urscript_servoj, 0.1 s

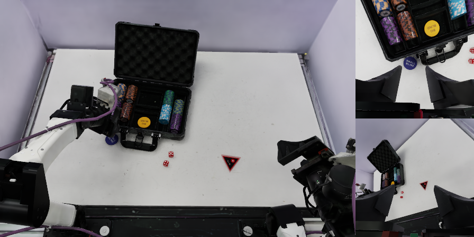R joints 9 19 60 -62 13 43, 134 -296 303, 94 -7 -34, -27 -77 -58, 91. L joints -7 81 50 -22 16 14, 330 228 99, 54 -34 -77, -47 -88 6, 58. Camera -164 9 954, 52 -1 -85, 0 -100 1
servoj([0.1516, 0.3241, 1.0424, -1.0810, 0.2244, 0.7488]) # right
rq_move(0) # right
servoj([-0.1237, 1.4071, 0.8750, -0.3919, 0.2778, 0.2530]) # left
rq_move(93) # left

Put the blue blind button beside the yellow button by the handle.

servoj([0.0364, 1.3859, 0.7572, -0.2841, 0.5900, 0.6147]) # left
